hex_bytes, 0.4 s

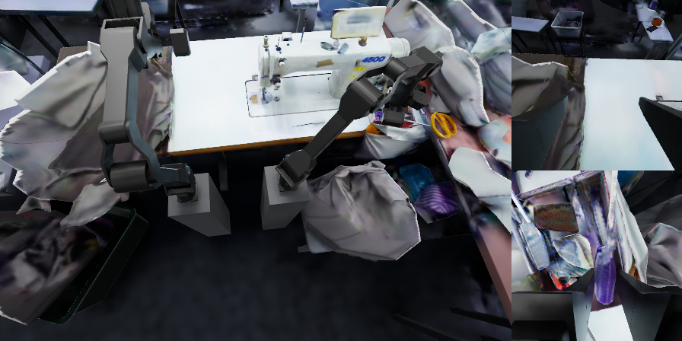R 481 723 497, 13 99 -4, -31 1 -95, 19. L -270 489 564, -8 65 75, 99 0 11, 85. Camera 774, 0 93 36, 100 0 0

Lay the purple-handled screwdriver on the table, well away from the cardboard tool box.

8258066EE7FB7E97FFE6A800800800800800800021
